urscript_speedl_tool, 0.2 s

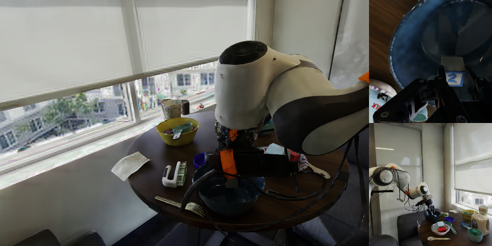R 94 355 472, 2 94 35, -100 -1 9, 30. Camera 412, -3 38 92, 100 8 0

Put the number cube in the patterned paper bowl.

speedl(in_tool([-0.111, -0.136, -0.140, -0.15, 0.03, -0.47]), a=5)
rq_move(255)
